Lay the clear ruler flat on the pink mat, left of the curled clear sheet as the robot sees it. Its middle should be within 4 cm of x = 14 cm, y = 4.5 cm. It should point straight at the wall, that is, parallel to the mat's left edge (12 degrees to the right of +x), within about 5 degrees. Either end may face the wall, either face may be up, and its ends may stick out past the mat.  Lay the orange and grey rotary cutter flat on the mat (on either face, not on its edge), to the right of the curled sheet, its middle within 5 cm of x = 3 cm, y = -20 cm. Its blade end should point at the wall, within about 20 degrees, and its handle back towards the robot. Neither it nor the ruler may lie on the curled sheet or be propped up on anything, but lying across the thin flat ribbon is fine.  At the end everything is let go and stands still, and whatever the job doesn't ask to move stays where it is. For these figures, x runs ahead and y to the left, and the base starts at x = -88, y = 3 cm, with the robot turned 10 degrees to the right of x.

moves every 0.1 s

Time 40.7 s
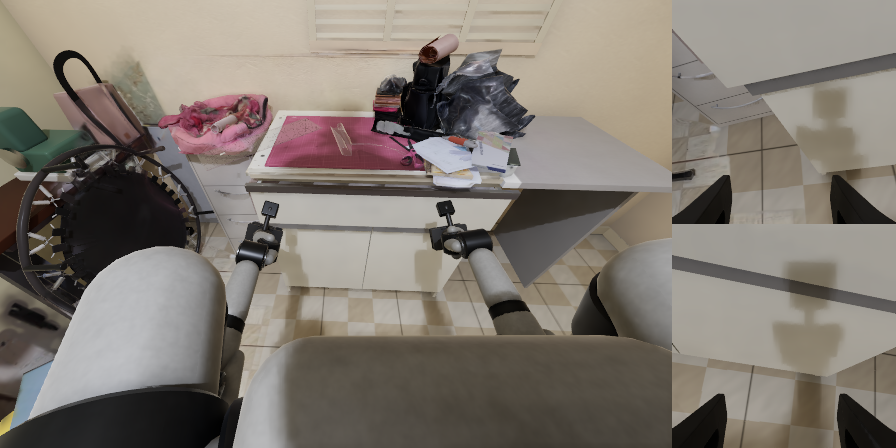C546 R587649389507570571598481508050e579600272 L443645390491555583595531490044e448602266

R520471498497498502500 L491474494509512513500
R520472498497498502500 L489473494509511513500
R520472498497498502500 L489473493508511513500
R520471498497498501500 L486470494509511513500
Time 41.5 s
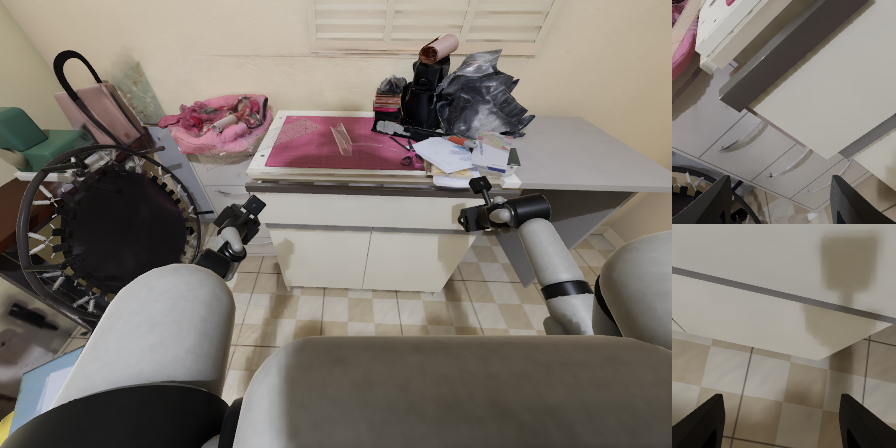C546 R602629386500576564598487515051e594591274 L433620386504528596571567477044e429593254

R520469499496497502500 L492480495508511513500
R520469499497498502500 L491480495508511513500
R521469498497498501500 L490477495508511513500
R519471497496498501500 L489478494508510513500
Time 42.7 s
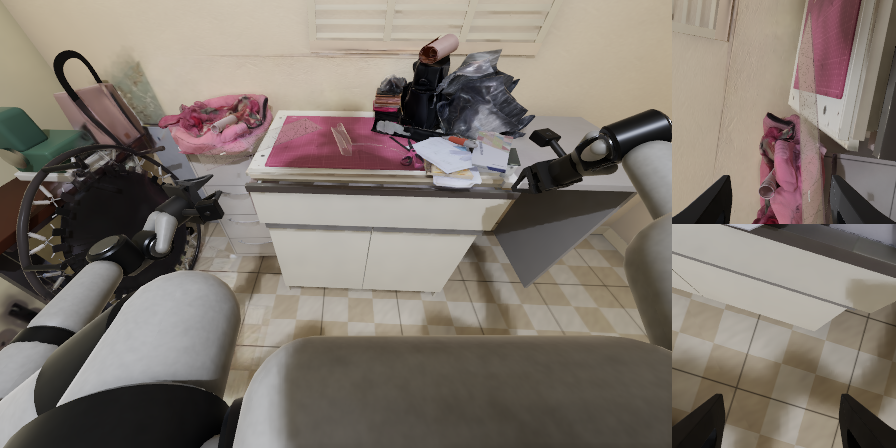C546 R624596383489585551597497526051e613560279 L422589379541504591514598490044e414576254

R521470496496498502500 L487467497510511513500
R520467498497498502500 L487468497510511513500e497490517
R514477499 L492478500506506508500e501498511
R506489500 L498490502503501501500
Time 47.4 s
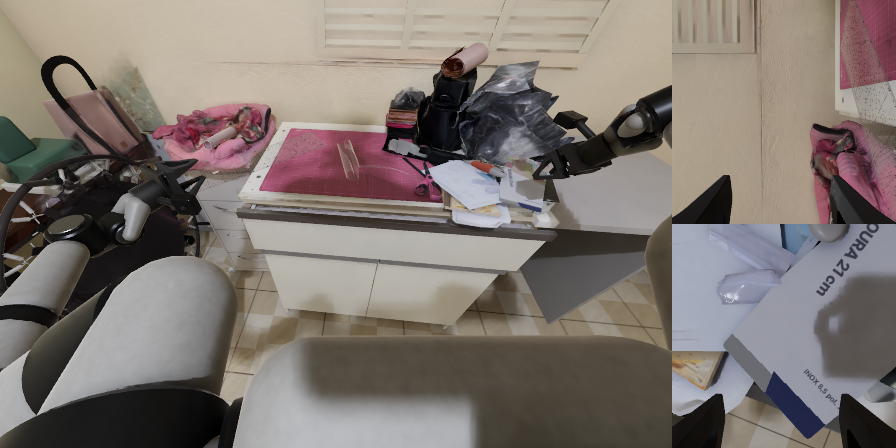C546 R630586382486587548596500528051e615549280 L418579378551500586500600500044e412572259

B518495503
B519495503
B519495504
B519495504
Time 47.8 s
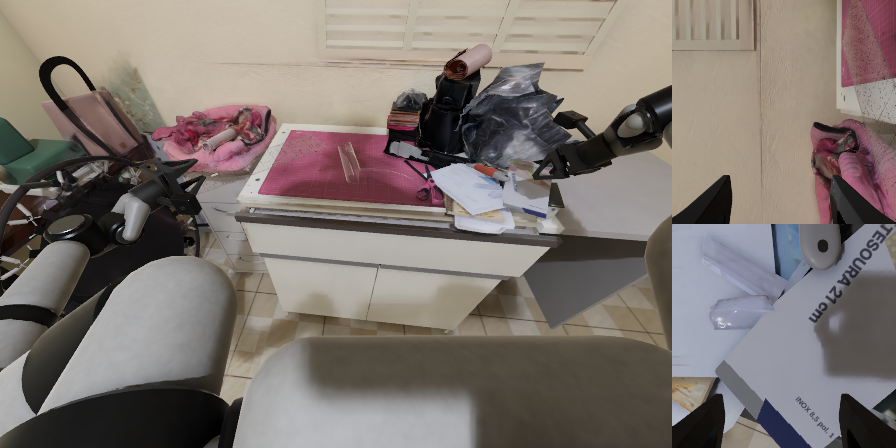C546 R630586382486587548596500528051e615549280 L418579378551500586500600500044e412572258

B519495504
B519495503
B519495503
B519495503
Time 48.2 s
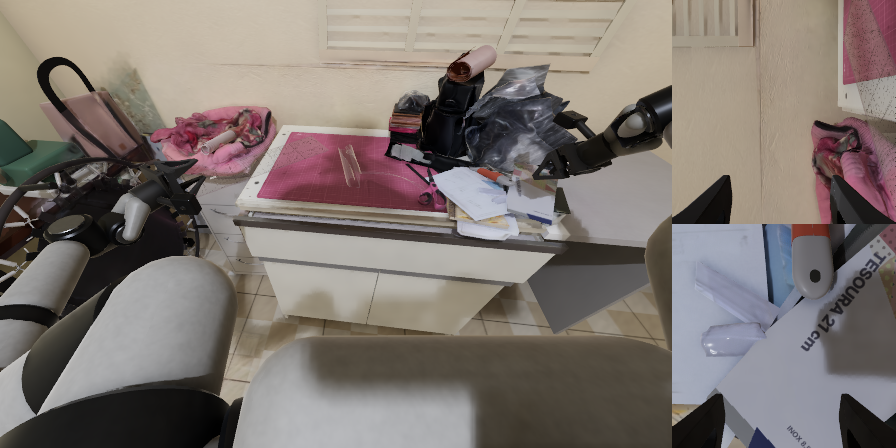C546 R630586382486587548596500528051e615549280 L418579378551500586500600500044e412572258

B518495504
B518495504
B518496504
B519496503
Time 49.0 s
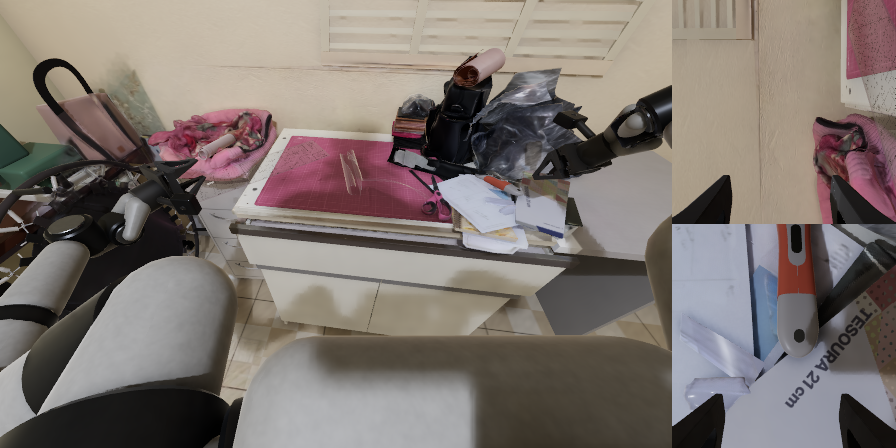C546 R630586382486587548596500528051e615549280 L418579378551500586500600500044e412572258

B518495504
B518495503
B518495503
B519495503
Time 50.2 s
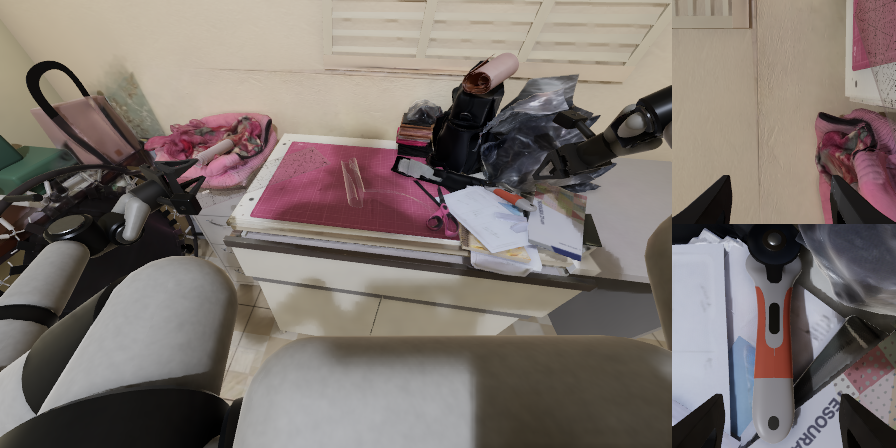C546 R630586382486587548596500528051e615549280 L418579378551500586500600500044e412572258

hold
hold
hold
R497514505
R494528509
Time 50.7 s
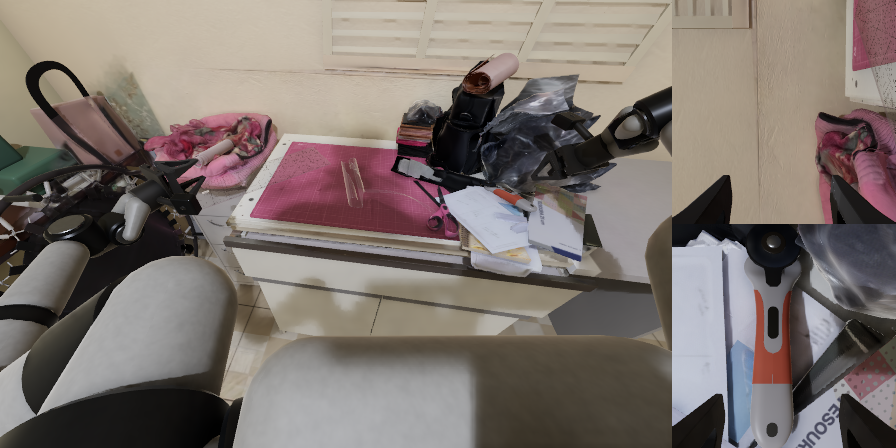C546 R629589383486586548596500528051e615551280 L418579378551500586500600500044e412572258

R493534510
R494533510
R497527510500500498500
R496524509
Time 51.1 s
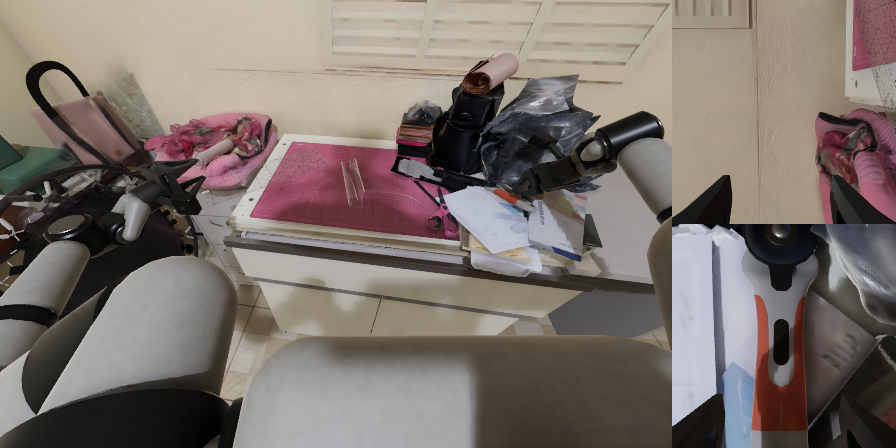C546 R627601386486587547596500529051e612556283 L418579378551500586500600500044e412572258

R496518508
R499510509
R500507508
R500505507
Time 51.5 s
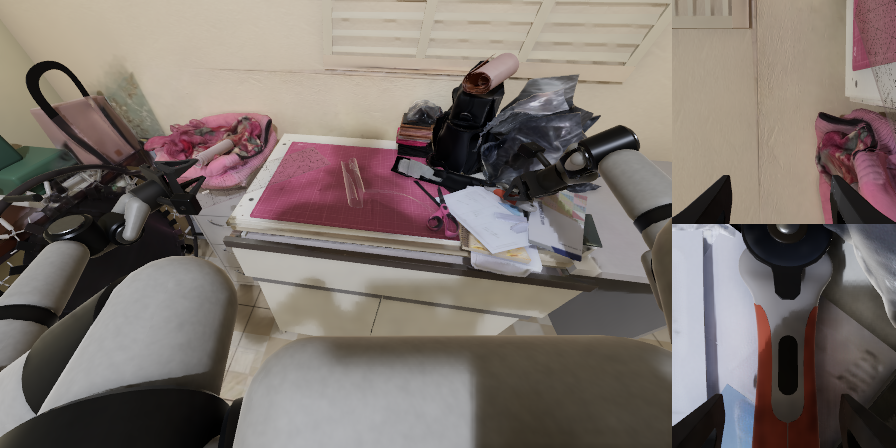C546 R626609389485587547596500529051e609559286 L418579378551500586500600500044e412572258

R500504507
R501503506
R500503506
R501503506
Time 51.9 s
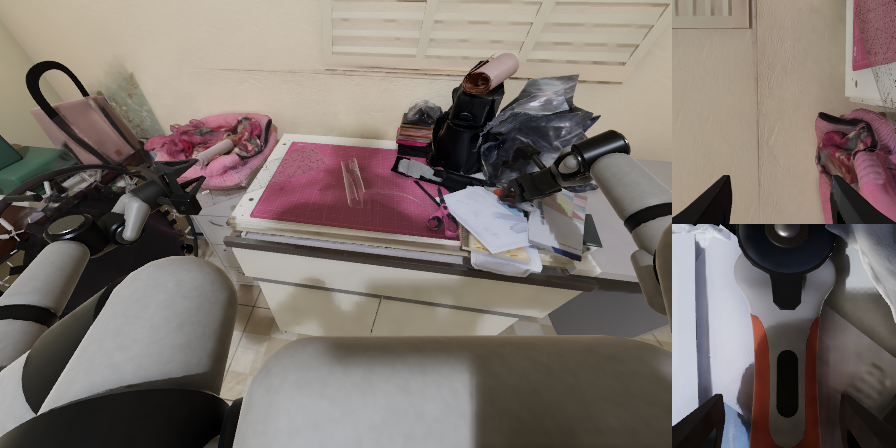C546 R625612390485587547596500529051e608560287 L418579378551500586500600500044e412572258

R500503506
R501500504
R501497503
R502497502
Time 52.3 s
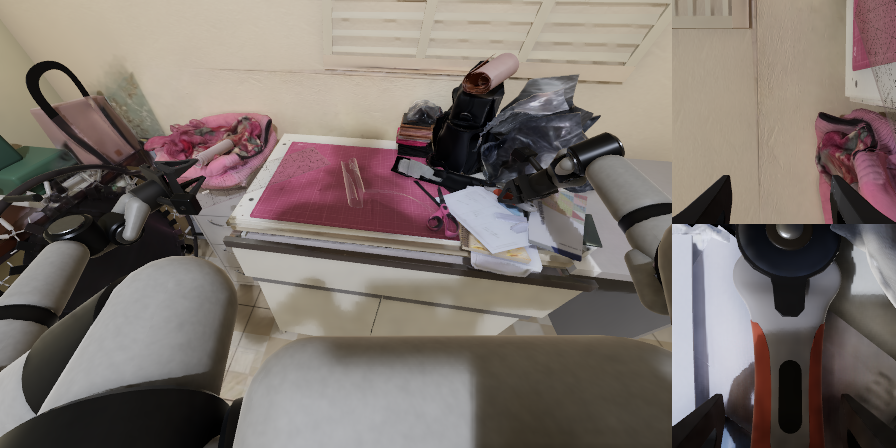C546 R625613391485587547596501529051e607560288 L418579378551500586500600500044e412572258

R502497503
R502496503
R502496502
R501498502
hold
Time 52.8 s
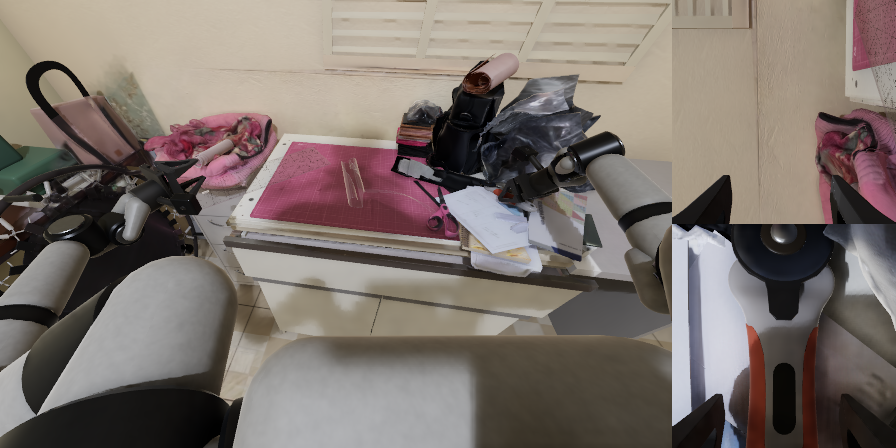C546 R625612391486587547596500529051e607560288 L418579378551500586500600500044e412572258

hold
hold
hold
hold
R500500500500500500460
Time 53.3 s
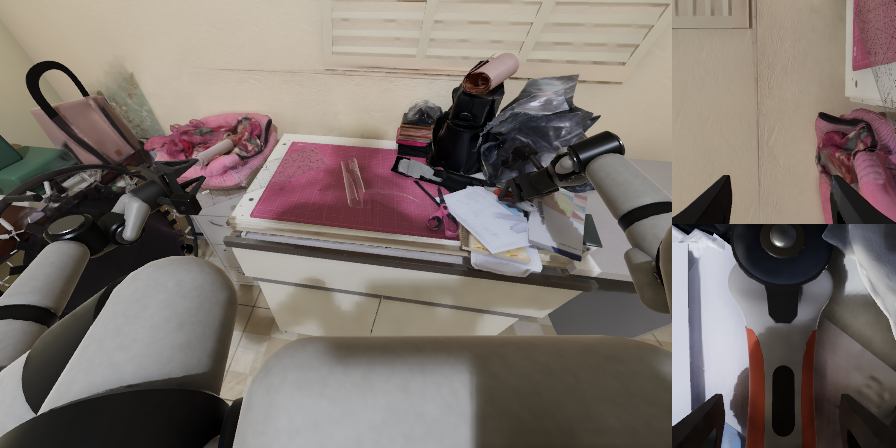C546 R625612392486587547596499529044e607560288 L418579378551500586500600500044e412572258

R500500500500500500460
R500500499500500500464
R500500500500500500473
R500500500500500500473
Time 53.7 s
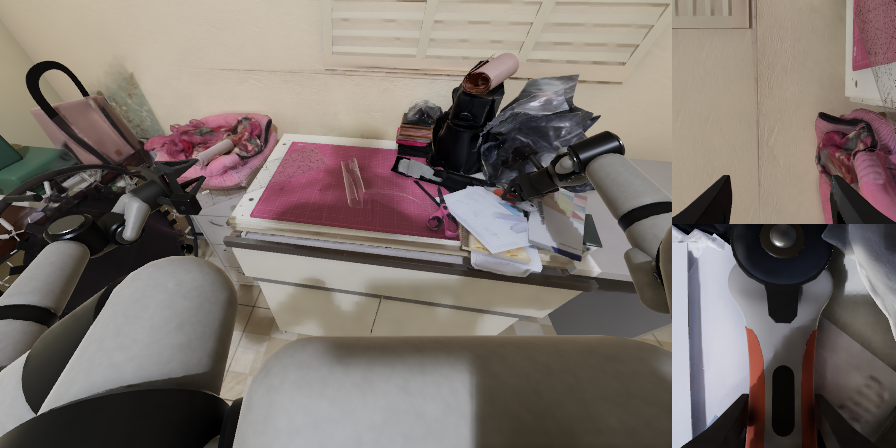C546 R625612392486587547596499529028e607560288 L418579378551500586500600500044e412572258

R500500499500500500473
R501487494
R503475489
R506468487
R507466486
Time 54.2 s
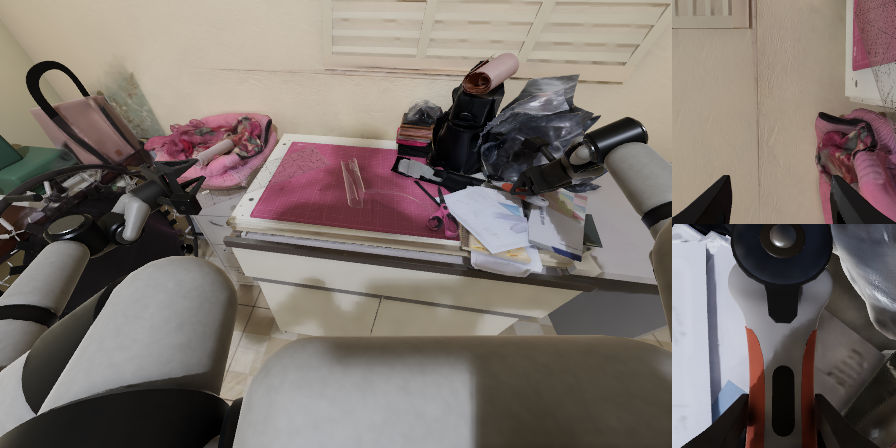C546 R626604389487587548596499528028e610558285 L418579378551500586500600500044e412572258

R503481491
R502494497
R499501499
R498500499
R498500499
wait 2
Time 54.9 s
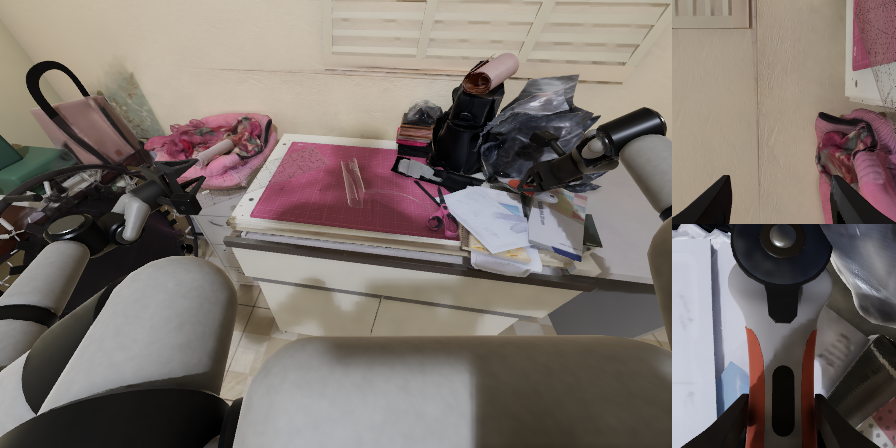C546 R627600386487587547596498528028e612556283 L418579378551500586500600500044e412572258

hold
hold
hold
R484499502501502501490
R470499503503504501490
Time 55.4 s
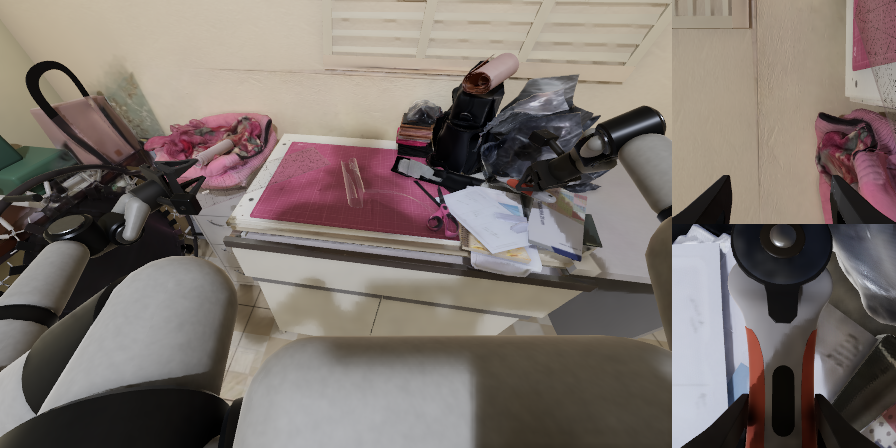C546 R624598387488586549597499526028e611558283 L418579378551500586500600500044e412572258

R461502505504503500490
R474506502
R475505501501503501490
R472500503503505499490
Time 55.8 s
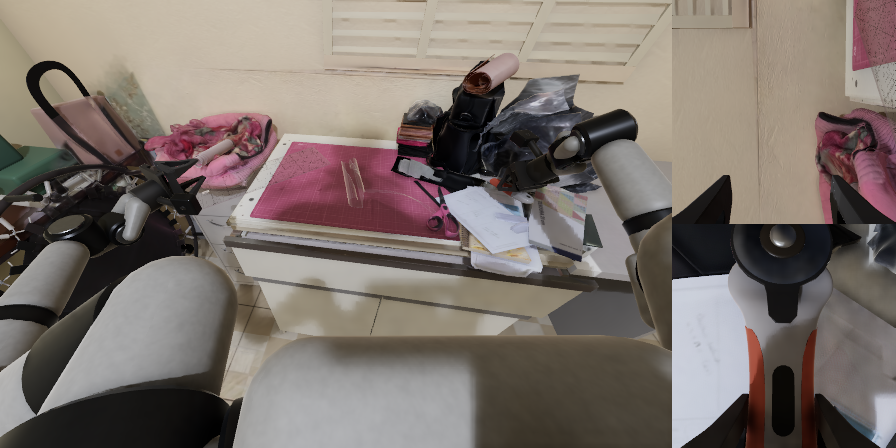C546 R614599387489585551597499522028e608565284 L418579378551500586500600500044e412572258

R460500506504504500490
R473504502502503501490
R476503502502503501490
R475499503503505499490e481518507
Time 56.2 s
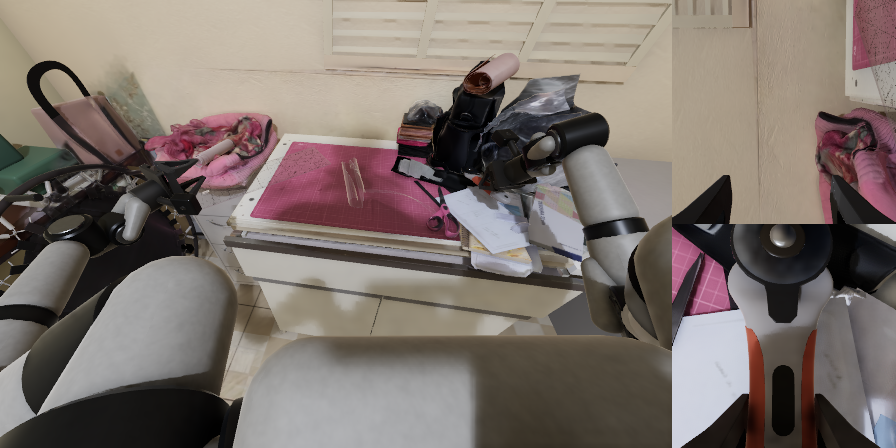C546 R600599389492582556599498517028e600575286 L418579378551500586500600500044e412572258

R462499505504504500490e474521509
R473501503502503501490
R474502503502503500490
R470500503503504499490
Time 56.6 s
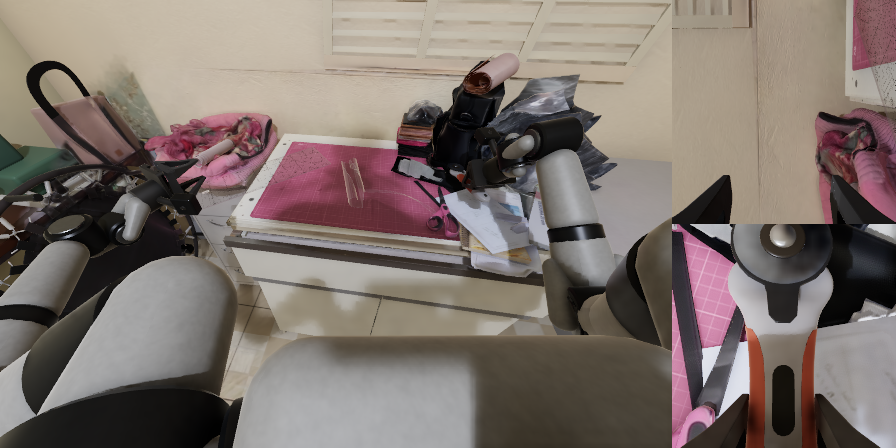C546 R589598390495580560599498511028e591582289 L418579378551500586500600500044e412572258

R461500504503504501490
R472502502
R474502502502503500490
R472500503503505499490
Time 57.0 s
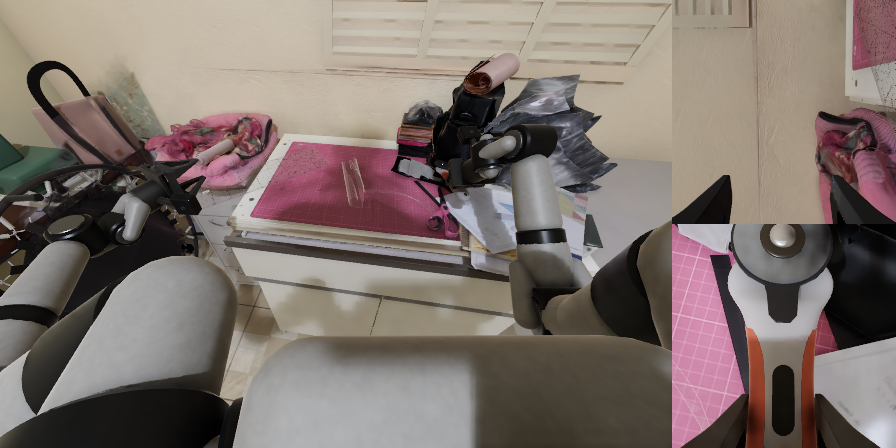C546 R578598391498577563600497506028e581587292 L418579378551500586500600500044e412572258

R459501504503503501490
R471500503502502501490
R475499502502503500490
R472499503503505499490
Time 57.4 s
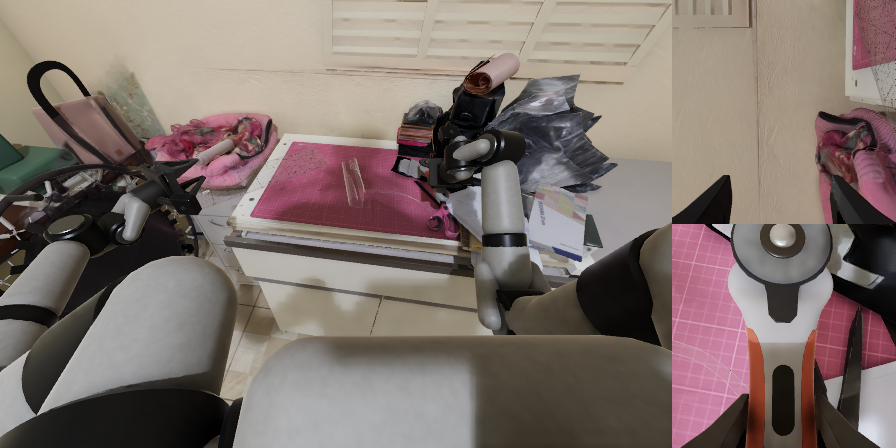C546 R565598392500575566600498501028e569591293 L418579378551500586500600500044e412572258

R460500503504504501490
R472500502503503501490
R476501503503504500490
R472502504504506499490
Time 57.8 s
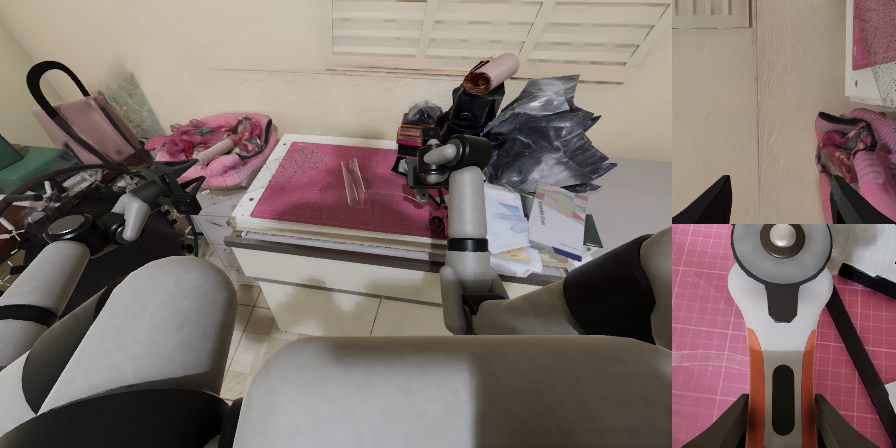C546 R554599393504572569600498496028e555594293 L418579378551500586500600500044e412572258

R459504503504505501490
R473502502503504501490
R482511502
R485519503500503499490
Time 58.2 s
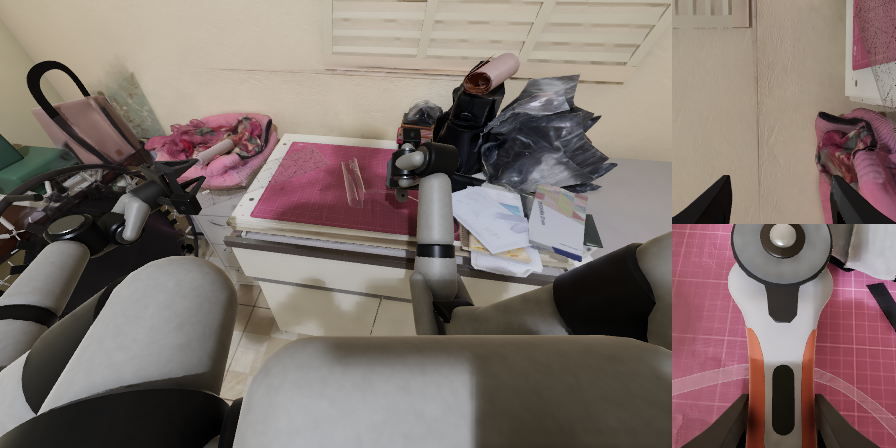C546 R543601395506569572600500491028e543595290 L418579378551500586500600500044e412572258

R482524501e478503491
R485515501
R489512501
R493512501
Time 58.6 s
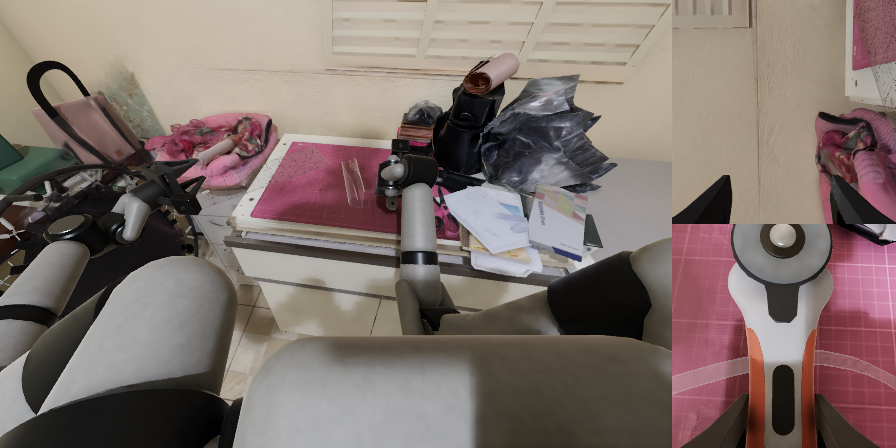C546 R539607395507570571599500490028e538596288 L418579378551500586500600500044e412572258

R496513500
R496511500500501500490e486500495
R496509501e483499495
R493508500
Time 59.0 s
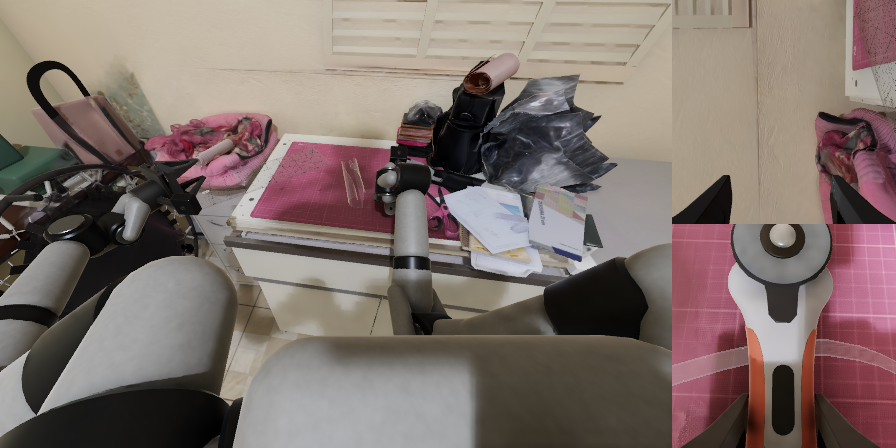C546 R539611395509570571599500488028e535597286 L418579378551500586500600500044e412572258

R494506501
R496507501
R496506501e489498497
R497503500e489498498
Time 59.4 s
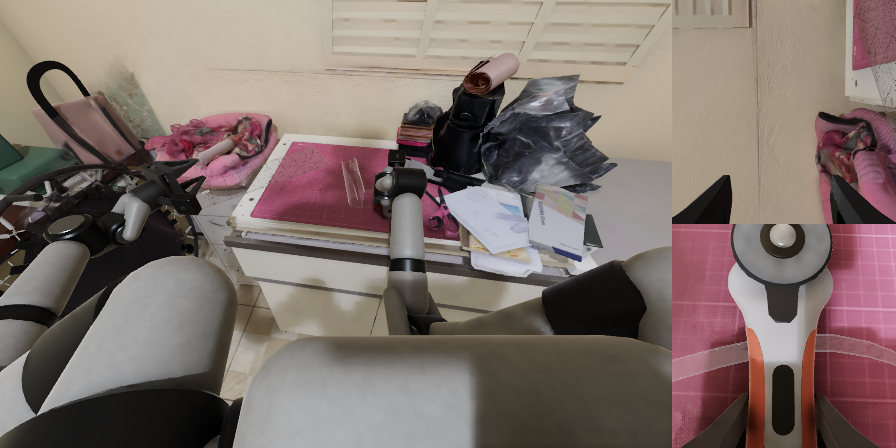C546 R538614395509570571599500488028e533597285 L418579378551500586500600500044e412572258

R495500501
R496498501
R497498501
R497499501
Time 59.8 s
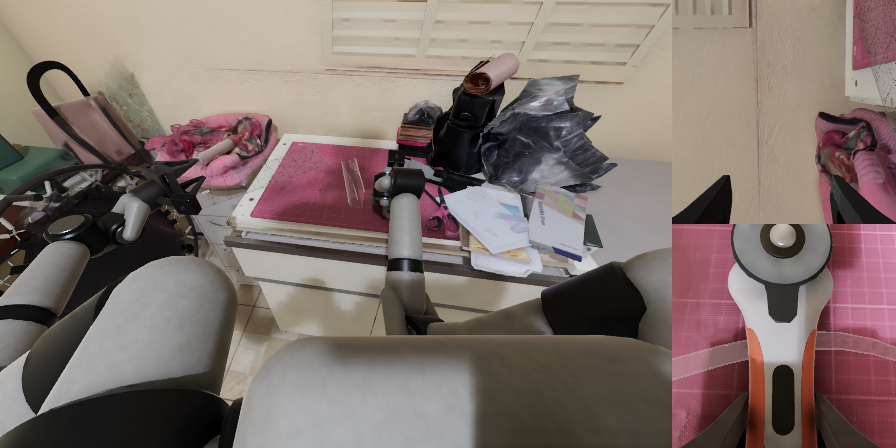C546 R538614395508570571599500488028e531596285 L418579378551500586500600500044e412572258

R497499501
hold
hold
hold
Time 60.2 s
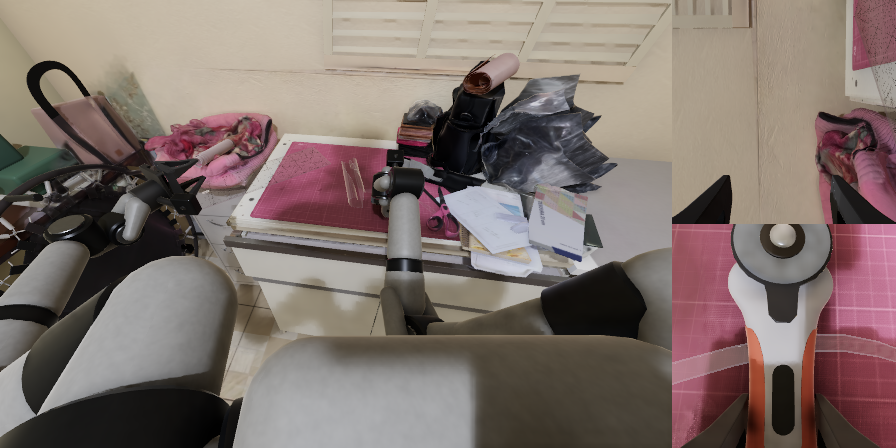C546 R537613395508570571599500489028e531596285 L418579378551500586500600500044e412572258

hold
R501500500500500499525
R500500500500500499525
R500500500500500500522
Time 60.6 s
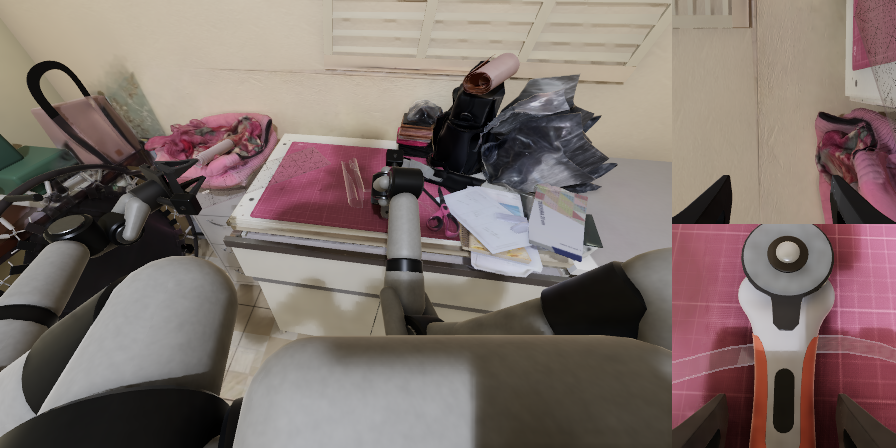C546 R537613395508570571599500489048e531596285 L418579378551500586500600500044e412572258

hold
hold
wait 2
R500481497503499500500
R500462494506497499500
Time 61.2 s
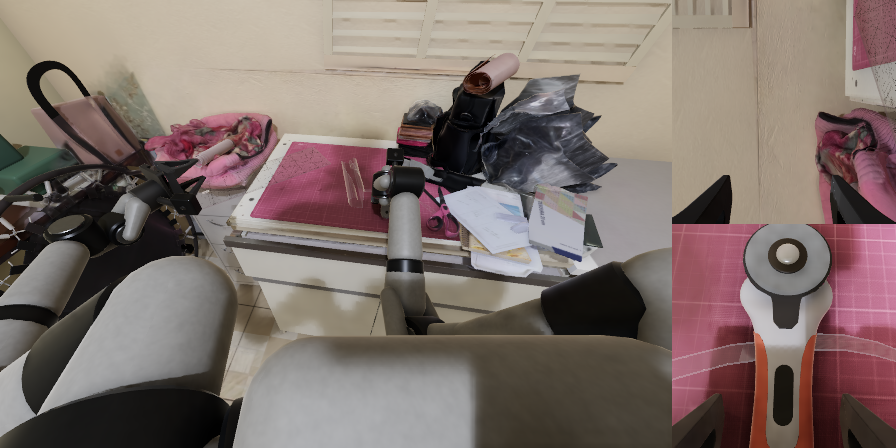C546 R537609394507568573600500490052e533597285 L418579378551500586500600500044e412572258

R507451496509495499500
R514452498510493500500
R528459500509492500500
R538465502509491500500
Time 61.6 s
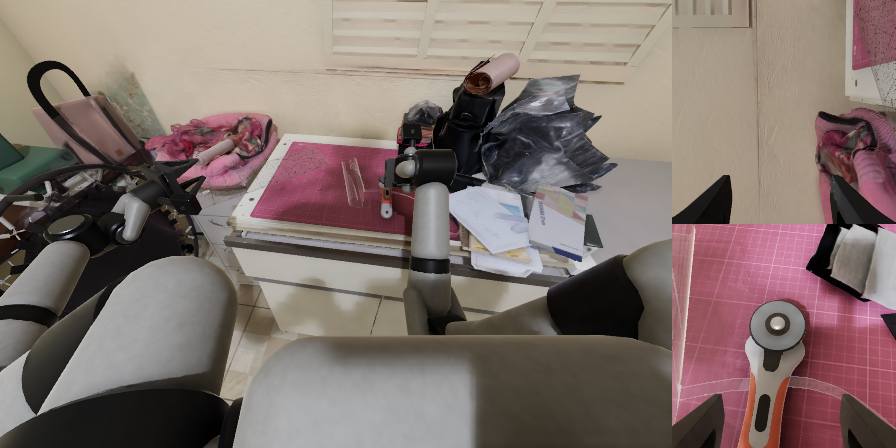C546 R541594393499560580600502500052e541598285 L418579378551500586500600500044e412572258

R544467503509491500500
R541466503509489500500
R540465503509489500500
R540464503509490499500
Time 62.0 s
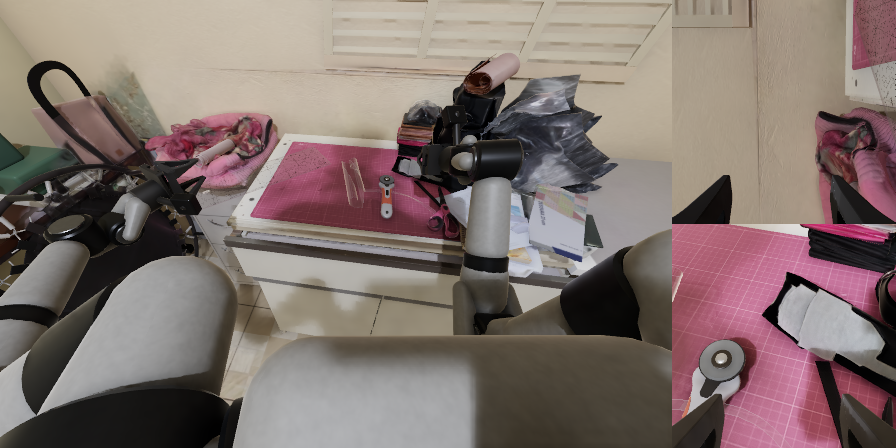C546 R561580395485549586599503515052e562598287 L418579378551500586500600500044e412572258

R539464503509490499500
R539464503509490500500
R539465503509490500500
R538466504509489500500
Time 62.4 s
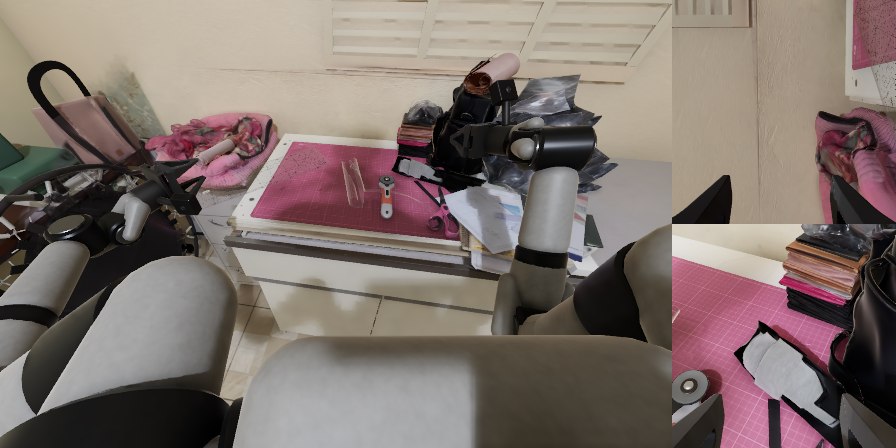C546 R578566396472537589595501530052e576594287 L418579378551500586500600500044e412572259

R522481502505493500500
R506493501
R493499500
R497499500
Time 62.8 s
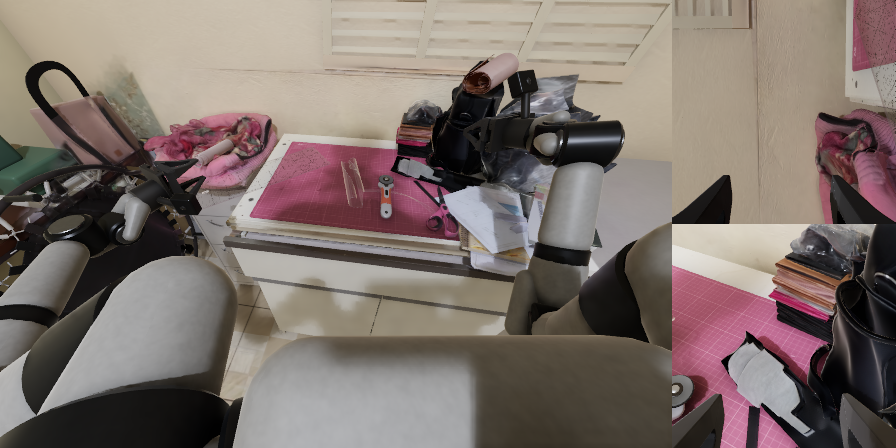C546 R582563396470535589595499533052e580592287 L418579378551500586500600500044e412572258

R497498500
R497498500
R498498500
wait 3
B499504499
B497509498
B495513497
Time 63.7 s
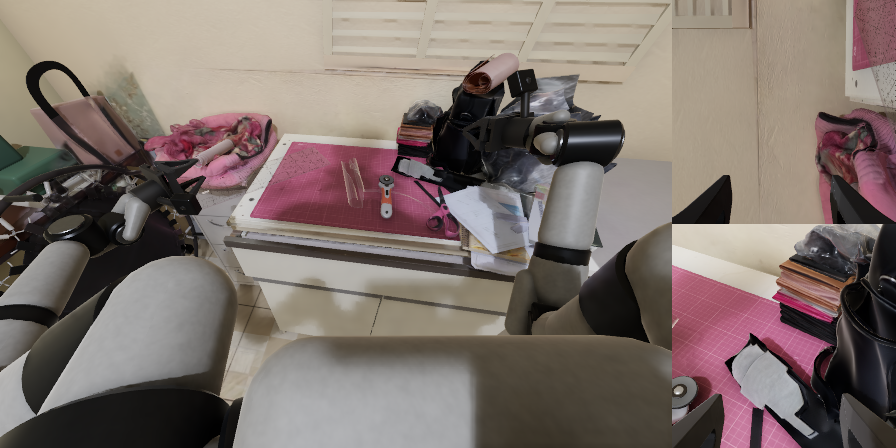C546 R582563396469535589594499533052e580592287 L418579378551500586500600500044e412572258

B493517496
B492518496
B492518496
B492518495
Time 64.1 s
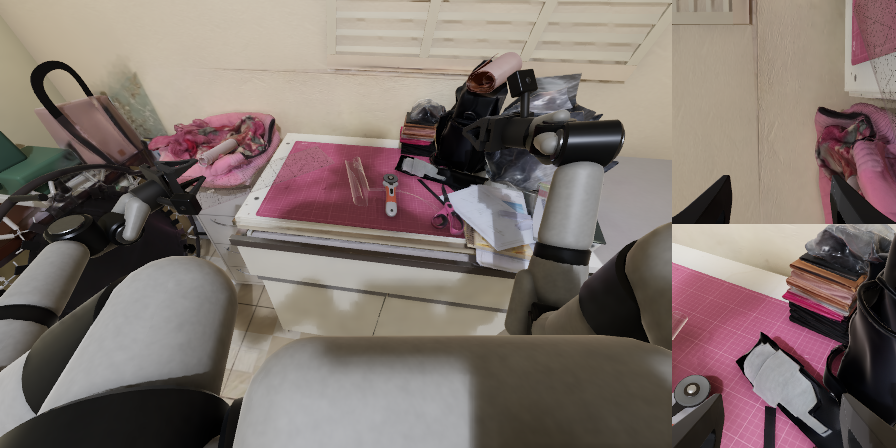C546 R581563396469535589594499533052e580592287 L418579378551500586500600500044e412572258

B493518495
B493518496
B493518496
B492517495
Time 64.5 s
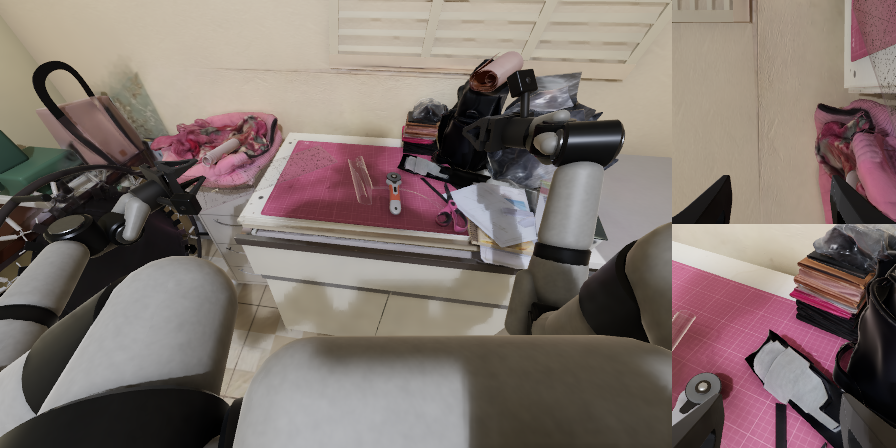C546 R581563396469535589594499533052e580592287 L418579378551500586500600500044e412572258

B492517495
B492517495
B492518496
B492518496
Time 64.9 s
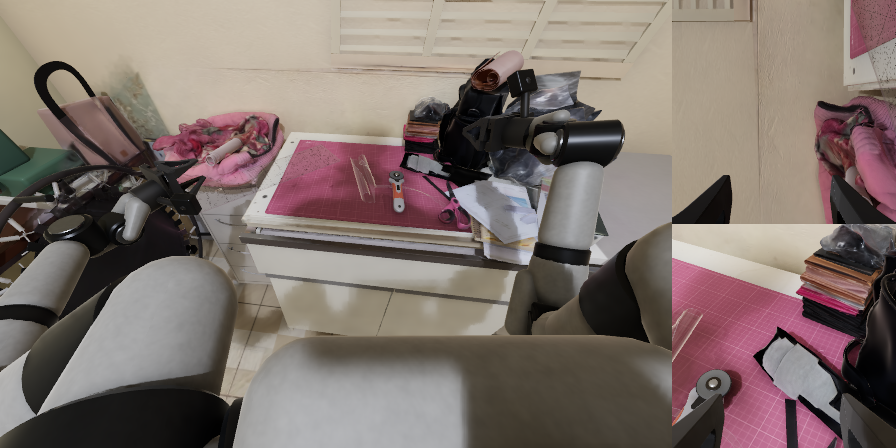C546 R581563396469535589594499533052e580592287 L418579378551500586500600500044e412572258

B492518496
B492518495
B492518495
B492518495
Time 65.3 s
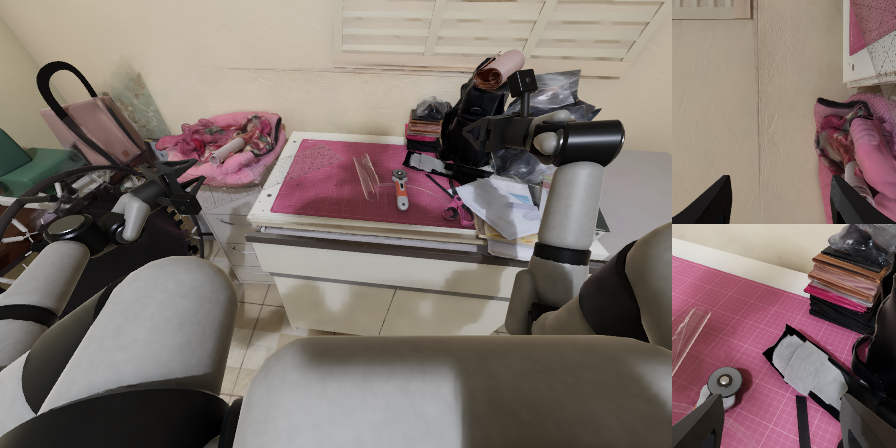C546 R581563396469535588594499533052e580592287 L418579378551500586500600500044e412572258

B492518495
B492517496
B492517496
B493517496
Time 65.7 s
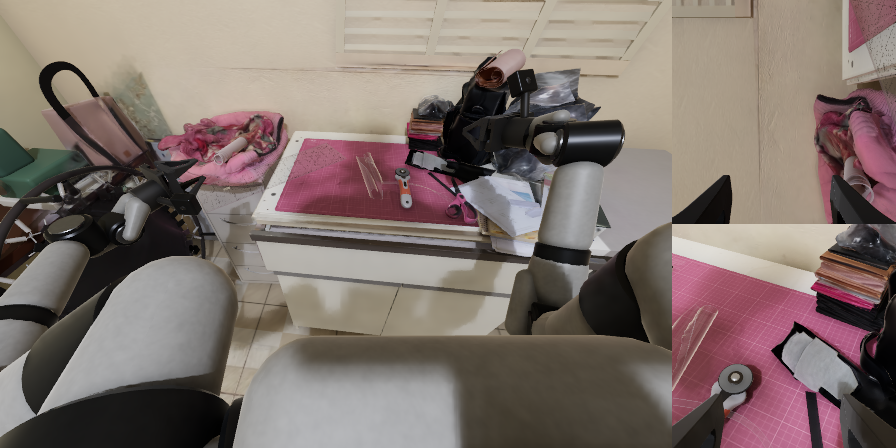C546 R581563396469535588594499533052e580592287 L418579378551500586500600500044e412572259

B493518495
B493518495
B492518495
B492518495
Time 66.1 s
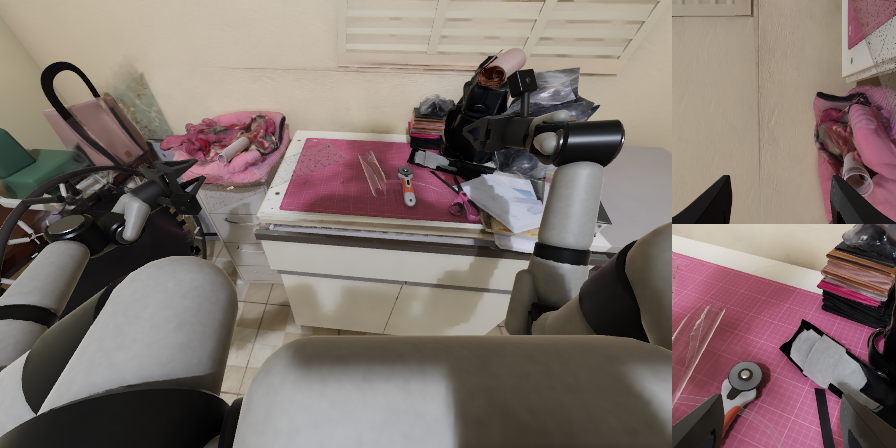C546 R581563396469535588594499533052e580592287 L418579378551500586500600500044e412572258

B492518495
B492518496
B492517496
B492517496
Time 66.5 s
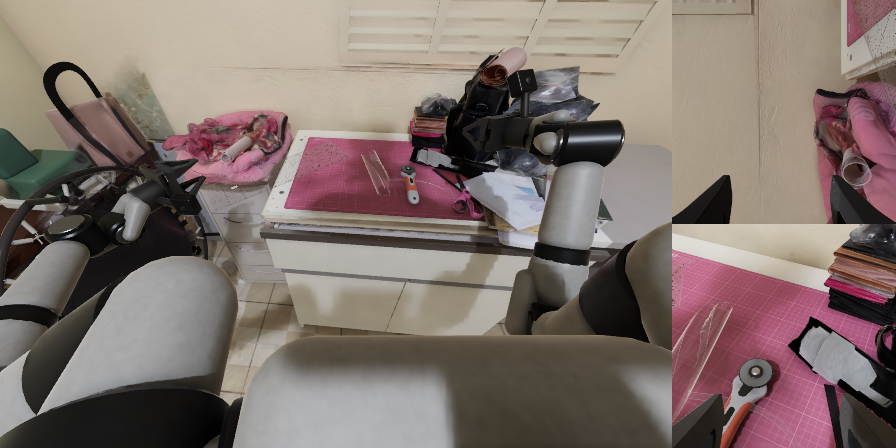C546 R581563396469535588594499533052e580592287 L418579378551500586500600500044e412572259

B492517495
B492518495
B492518495
B492518495
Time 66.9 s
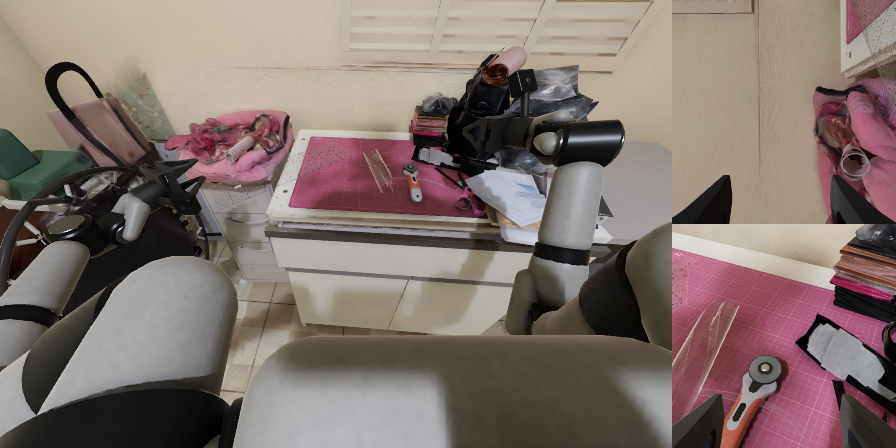C546 R581563396469535588594499533052e580592287 L418579378551500586500600500044e412572258

B492518496
B492518496
B492518496
B492517495
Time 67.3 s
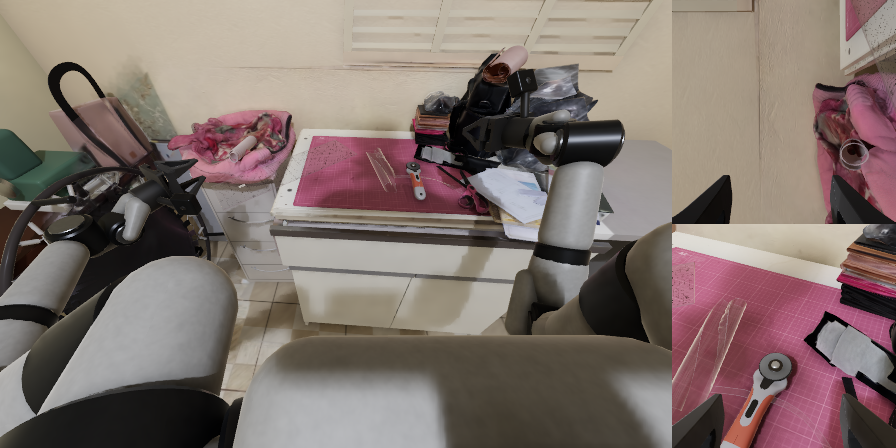C546 R581563396469535588594499533052e580592287 L418579378551500586500600500044e412572259

B492517495
B493517495
B493518495
B493518496
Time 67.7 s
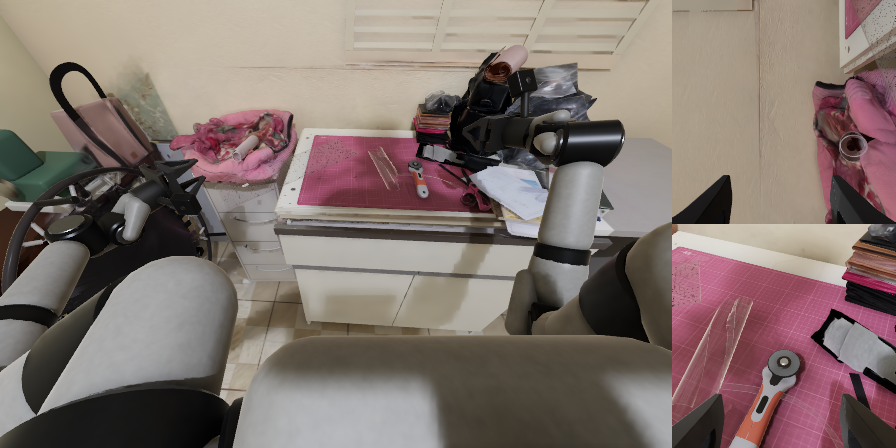C546 R581563396469535588594499533052e580592287 L418579378551500586500600500044e412572258

B492518496
B492518496
B492518495
B492517495
